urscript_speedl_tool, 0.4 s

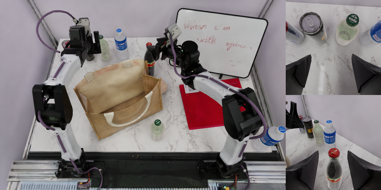R 23 692 637, -68 -5 73, 73 1 68, 55. L -289 784 710, -5 54 84, 100 1 6, 78. Camera 970, -3 87 48, 100 4 0

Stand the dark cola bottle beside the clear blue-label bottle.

speedl(in_tool([-0.019, 0.003, 0.018, -0.01, 0.02, 0.01]), a=5) # right
rq_move(93) # right
speedl(in_tool([0.000, 0.000, -0.001, 0.00, 0.00, 0.00]), a=5) # left
rq_move(19) # left
